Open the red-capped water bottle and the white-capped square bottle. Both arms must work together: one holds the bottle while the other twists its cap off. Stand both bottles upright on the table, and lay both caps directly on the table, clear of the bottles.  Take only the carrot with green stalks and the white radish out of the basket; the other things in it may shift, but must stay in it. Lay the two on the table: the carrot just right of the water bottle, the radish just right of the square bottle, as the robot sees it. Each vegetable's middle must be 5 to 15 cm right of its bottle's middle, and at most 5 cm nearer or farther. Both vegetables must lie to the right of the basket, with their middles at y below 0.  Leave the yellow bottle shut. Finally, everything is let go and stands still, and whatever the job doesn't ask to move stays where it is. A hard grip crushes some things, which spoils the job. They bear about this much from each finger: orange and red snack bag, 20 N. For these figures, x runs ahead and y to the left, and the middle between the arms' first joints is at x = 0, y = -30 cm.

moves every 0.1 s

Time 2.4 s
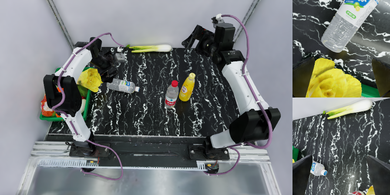C559 R554635406470535589587548510088 L449682397543587525532511406089

L510517501493529510500
L508517501493528511500
L506516501493527511500
L504515498494524510500
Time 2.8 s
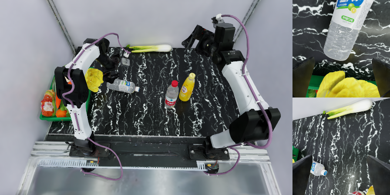C559 R554635406470535589587548510088 L452690400538592508502507400089

L502511496494520509500
L501504494496514506500
L501502495496512505500
L501502495496511504500
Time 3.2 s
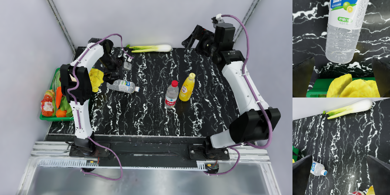C559 R554635406470535589587548510088 L452694401533594501488505401089

L502503497496511505500
L503506497495511505500
L504506496495511505500
L503503495495509504500
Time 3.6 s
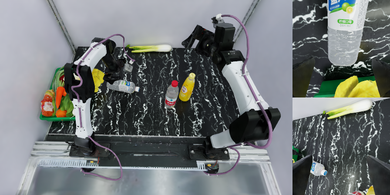C559 R554635406470535589587548510088 L453696402529596497479503402089

L501500494496506503500
L500497494497504502500
L501496494497502501500
L501495494497502501500
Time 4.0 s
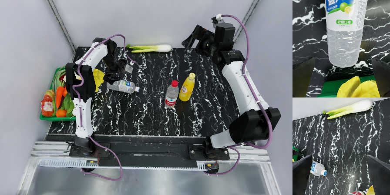C559 R554635406470535589587548510088 L453697402527596495476502403089

L501495494497501501500
L502496494497501501500
L502499495
L501501496
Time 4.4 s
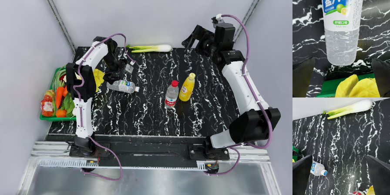C559 R554635406470535589587548510088 L453696401527596493475500403089

L500501498
hold
hold
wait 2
L502512502503500507500
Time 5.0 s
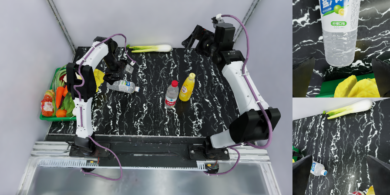C559 R554635406470535589587548510088 L453696400526596492474499403089

L504524503504501514500
L506536502505501518500
L506543502505500519500
L501547504506497516500
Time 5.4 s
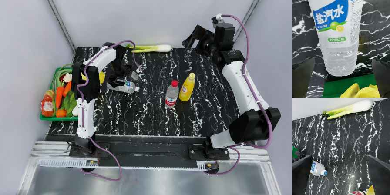C559 R554635406470535589587548510088 L457704399511599494470497405089

L496548506506496514500
L495542507506496510500
L496535508505496506500
L498523507504497503500
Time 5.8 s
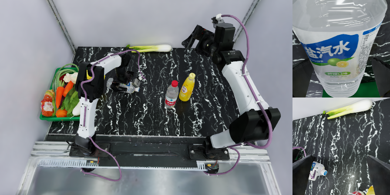C559 R554635406470535589587548510088 L456716400501600497471497404089

L499514505503497502500
L499508502502498501500
L499507499
L499507498501498501460
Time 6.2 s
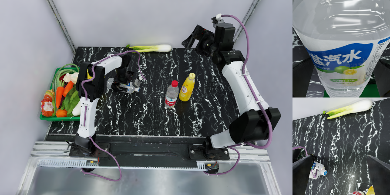C559 R554635406470535589587548510088 L456717401501600499472499404089

L499507497500498501460
L499505497500499501460
L499504498500499500460
L499503497500499500460
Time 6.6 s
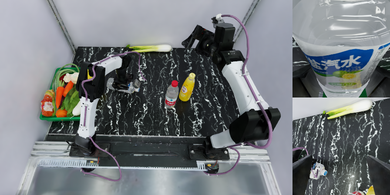C559 R554635406470535589587548510088 L456718401499600499473499404056

L499503497499499500460
L499492498501498497490
L500481498503496494490
L506475498507493488490
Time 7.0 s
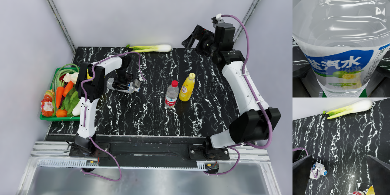C559 R554636406470535589587548510088 L456718401500600500473500404056

L513469499511490482490
R488508496493495500461 L523465502515489477490
R476517493487490501461 L528461509519488475490
R464523490481485501473 L532463514520488474490
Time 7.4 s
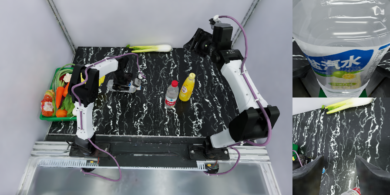C559 R551640405467541585587548510050 L459713397514599509484511402056

R457522487479482502500 L534467514520488473490
R456519484478481503500 L536471514520488473490
R457518481478481503500 L537471514521488472490
R458519480478481503500 L540469516522489472490
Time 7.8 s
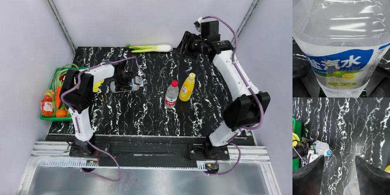C559 R539648404454557567584553513049 L465711396530593524501525403056

R458521479477480503500 L542465518523489471490
R458521478477480503500 L542463520524489471490
R459521478477479503500 L542462521524489471490
R459520476477479503500 L541460521524490471490
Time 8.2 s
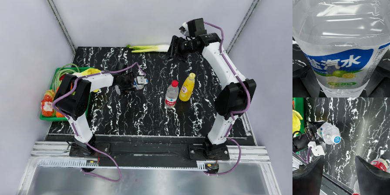C559 R528655401444568547581557513049 L472710395541583538516535408056

R462518476478480503500 L540459521524490471490
R472511479483484503500 L532459521521493476490
R477508480485486503500 L529460520519493478490
R481505482487488503500 L525461519518494481490
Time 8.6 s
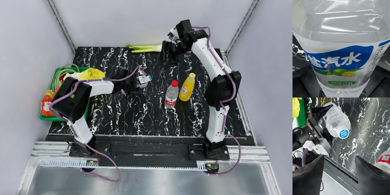C559 R518663398438575523578561513049 L480708396552568552532541415056

R480503485488488504500 L523462518518494482490
R481504485489489503500 L520462516517494484490
R486503486491490503500 L516463516515495486490
R489501487494493503500 L512464516513497489490
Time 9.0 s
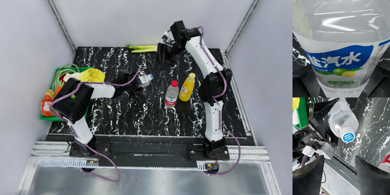C559 R513666396436576512577563513049 L485707396555560558539543419056

R491498489496494503500 L508465516512498491490
R490497491498496503500 L507467515511499493490
R489499492498496503500 L506469513511499494490
R488501494498496503500 L505470512510499494490
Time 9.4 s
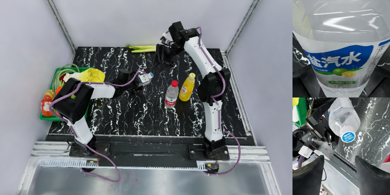C559 R512667395435576509576563513049 L485705397556557560541544420056

R489502495498497503500 L505472511509499495490
R491502497498497503500 L504479508507500496490
R493501497498498503500 L502489505504500498490
R494500497498498503500 L501497503
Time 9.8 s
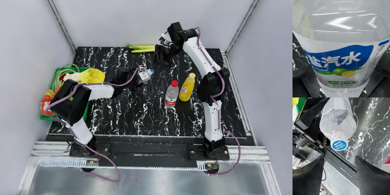C559 R511667395435576509576564514049 L487698400558549565544548424056

R494500497498498503500
R495500496498498503500 L500502500
R495500496498498502500 L500502500
R496500497 L500502500
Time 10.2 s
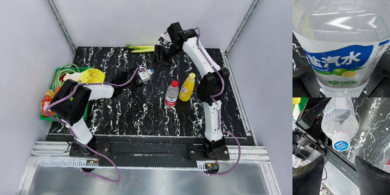C559 R510667395434574507574565514049 L487698400558549565544548425056

R498500498 L500502500
L500502500
R501497500 L500502500
R501496500 L500502500
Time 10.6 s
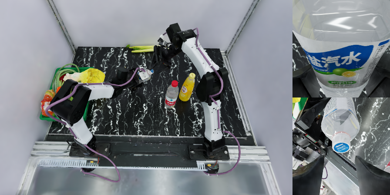C559 R509668394433574506574566514049 L487698400558549565544548425056

R501496500
R501497500 L500502500
R501498500
hold
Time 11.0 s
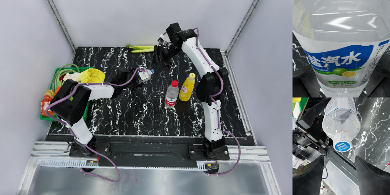C559 R509668394433574506574566514049 L487698400558549565544548425056

hold
hold
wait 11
R498504500
R495509501500499501500
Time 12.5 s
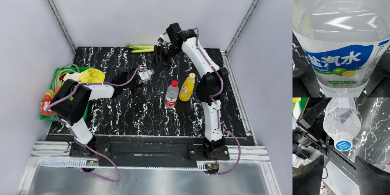C559 R509668394433574506574566514049 L487698400558549565544548424056

R494511501
R493511501
R492510501
R491510501500499502500
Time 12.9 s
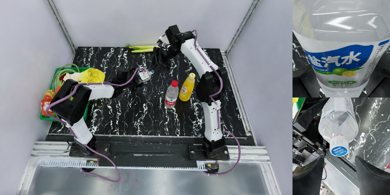C559 R508671394433574505574566514049 L487698400558549565544548424056

R491509501
R492507501
R492507500
R492507500
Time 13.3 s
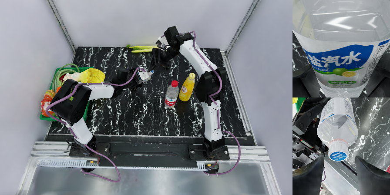C559 R507673395433574505574566516049 L487698400558549565544548424056

R493505499
R494503499
R496503499
R496503499
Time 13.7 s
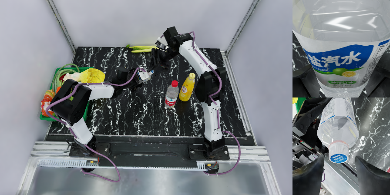C559 R506673395433574505573566516049 L487698400558549565544548424056

R496503499
R496502499
R497502499
R498501499
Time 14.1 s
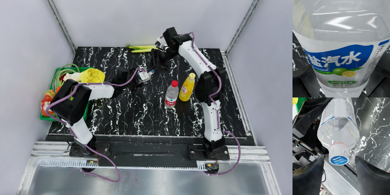C559 R506674395432574505573566515049 L487698400558549565544548424056

hold
hold
hold
R500500500500500501460
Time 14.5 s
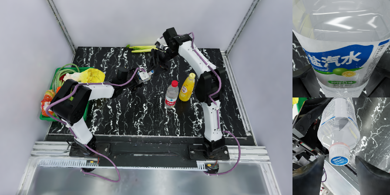C559 R505674395432573505573567515049 L487698400558549565544548424056

R500500500500500501460
R501500500500500501462
R501499500500500500472
R501498500500500500472 L500498501
